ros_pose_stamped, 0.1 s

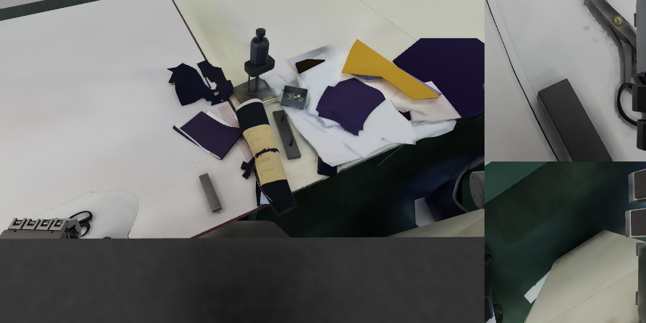R 381 -797 264, 8 40 -91, 81 51 30, 64, tips -106 -38 151, -135 -104 151, -114 -126 153, -51 -80 41, -35 -101 42. L 90 528 86, -19 19 -96, 73 69 -1, 71, tips -108 45 149, -137 120 146, -114 140 149, -47 84 40, -29 104 40. Base. Head 0 61. Camera 38 2 763, 48 0 -88, 0 -100 -1
right_pose: {position: {x: 0.3810, y: -0.7974, z: 0.2639}, orientation: {x: -0.451, y: -0.867, z: -0.203, w: 0.059}}
right_gripper: {position: 0.0639}
right_thumb: {thumb_x: -0.1063, thumb_y: -0.0385, thumb_z: 0.1509}
right_index: {index_x: -0.1348, index_y: -0.1039, index_z: 0.1513}
right_middle: {middle_x: -0.1143, middle_y: -0.1256, middle_z: 0.1528}
right_ring: {ring_x: -0.0515, ring_y: -0.0800, ring_z: 0.0413}
right_little: {little_x: -0.0347, little_y: -0.1013, little_z: 0.0416}
left_pose: {position: {x: 0.0901, y: 0.5277, z: 0.0859}, orientation: {x: -0.393, y: -0.910, z: -0.051, w: 0.126}}
left_gripper: {position: 0.0714}
left_thumb: {thumb_x: -0.1081, thumb_y: 0.0454, thumb_z: 0.1485}
left_index: {index_x: -0.1366, index_y: 0.1196, index_z: 0.1461}
left_middle: {middle_x: -0.1144, middle_y: 0.1400, middle_z: 0.1494}
left_ring: {ring_x: -0.0471, ring_y: 0.0839, ring_z: 0.0395}
left_little: {little_x: -0.0288, little_y: 0.1036, little_z: 0.0395}
base: {forward: 0.0000, left: 0.0000, turn_left: 0.000}
head: {pan: -0.001, tilt: 1.072}

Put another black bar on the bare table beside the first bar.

right_pose: {position: {x: 0.3808, y: -0.7975, z: 0.2639}, orientation: {x: -0.452, y: -0.867, z: -0.203, w: 0.059}}
right_gripper: {position: 0.0615}
right_thumb: {thumb_x: -0.1065, thumb_y: -0.0382, thumb_z: 0.1510}
right_index: {index_x: -0.1352, index_y: -0.1043, index_z: 0.1514}
right_middle: {middle_x: -0.1147, middle_y: -0.1260, middle_z: 0.1529}
right_ring: {ring_x: -0.0517, ring_y: -0.0801, ring_z: 0.0408}
right_little: {little_x: -0.0348, little_y: -0.1014, little_z: 0.0415}
left_pose: {position: {x: 0.0894, y: 0.5259, z: 0.0662}, orientation: {x: -0.391, y: -0.911, z: -0.048, w: 0.124}}
left_gripper: {position: 0.0696}
left_thumb: {thumb_x: -0.1085, thumb_y: 0.0459, thumb_z: 0.1483}
left_index: {index_x: -0.1367, index_y: 0.1197, index_z: 0.1461}
left_middle: {middle_x: -0.1145, middle_y: 0.1402, middle_z: 0.1494}
left_ring: {ring_x: -0.0469, ring_y: 0.0838, ring_z: 0.0402}
left_little: {little_x: -0.0287, little_y: 0.1035, little_z: 0.0401}
head: {pan: 0.000, tilt: 1.071}
